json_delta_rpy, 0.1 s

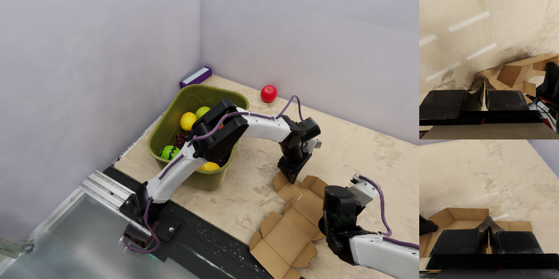R 329 -210 63, 88 -28 -39, -29 -96 3, 2. L 363 -53 17, 11 -44 -89, -32 -87 39, 0. Camera -133 13 741, 55 31 -78, 50 -87 1

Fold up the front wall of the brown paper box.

{"right": {"position": {"x": 0.6, "y": 0.0, "z": 1.2}, "rotation": {"roll": 0.2, "pitch": 0.0, "yaw": -0.1}, "grip": 0.00}, "left": {"position": {"x": 0.0, "y": 0.6, "z": 0.0}}}
